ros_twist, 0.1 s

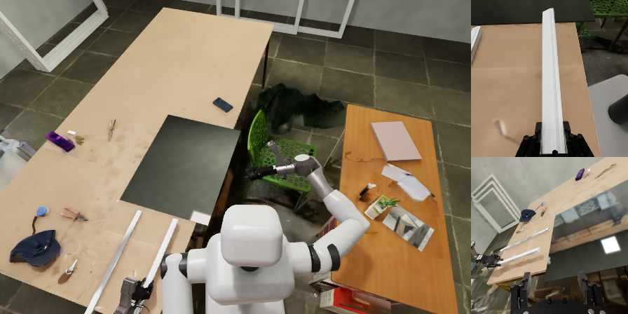R 421 -39 243, 0 97 -25, 81 -14 -56, 70. L 8 429 66, 72 -26 -64, -34 -94 0, 30. Camera -151 45 1288, 54 -3 -84, -6 -100 -1

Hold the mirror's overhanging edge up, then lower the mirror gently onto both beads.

right_twist: {linear: {x: 0.123, y: 0.160, z: -0.224}, angular: {x: 0.82, y: 1.12, z: -0.64}}
right_gripper: {position: 0.070}
left_twist: {linear: {x: 0.000, y: 0.000, z: 0.000}, angular: {x: 0.00, y: 0.00, z: 0.00}}
left_gripper: {position: 0.000}
